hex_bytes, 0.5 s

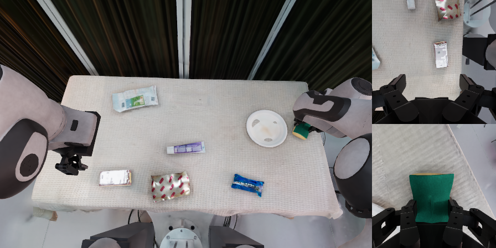R 506 840 318, -1 100 0, 86 0 -52, 44. L -270 544 140, 0 100 -2, -6 -2 -100, 85. Camera 859, 0 93 37, 100 0 0

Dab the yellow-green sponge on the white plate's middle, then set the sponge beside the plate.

80380780B800800800027800800800800800800004
